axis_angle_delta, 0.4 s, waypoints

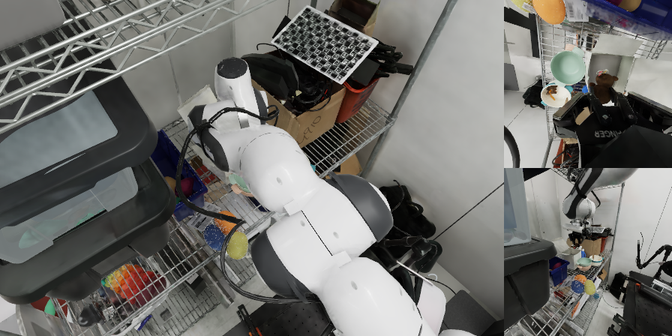R 770 -111 196, 16 -10 -98, 95 29 12, 38. Camera 181 236 1098, 44 -30 -85, -56 -83 1

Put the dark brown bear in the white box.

position: 4.6 -0.2 -0.8; rotation: 0.41 -0.74 -0.54 4.0; gripper: 1.0
